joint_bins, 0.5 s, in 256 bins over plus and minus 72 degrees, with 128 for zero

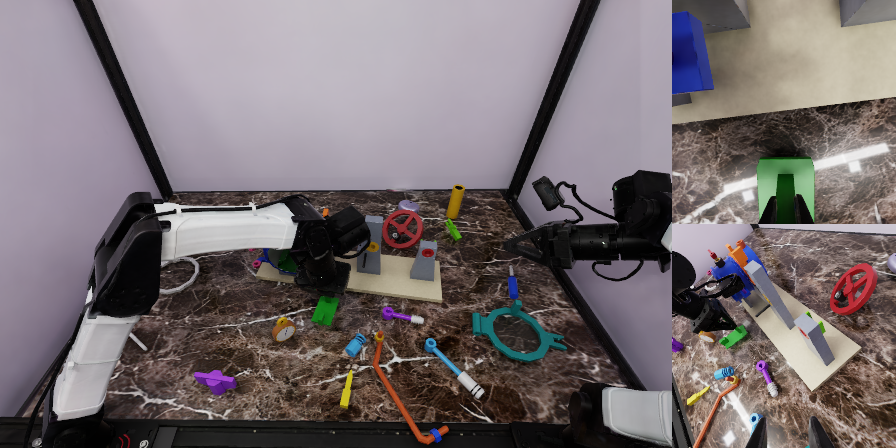R joints -13 65 54 -54 -59 -36, 261 -327 217, 46 76 -47, 67 -64 -38, 24. L joints -58 127 106 -58 -11 -41, 280 15 57, 25 -6 -97, -26 -97 0, 12. Camera -173 -25 634, 76 3 -65, 2 -100 -2

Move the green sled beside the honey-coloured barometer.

128 128 128 128 128 128 64 128 128 125 131 128 127 0
